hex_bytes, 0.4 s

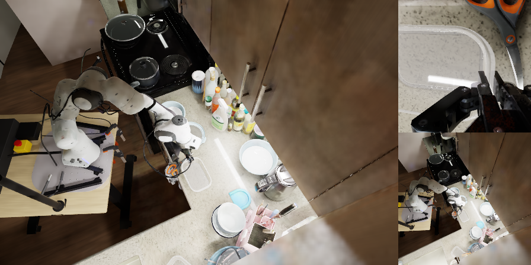R -54 1377 553, 11 97 -22, -43 24 87, 13. Camera 1432, 0 88 47, 100 0 0

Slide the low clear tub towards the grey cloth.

8BF7797B7800800800FFF
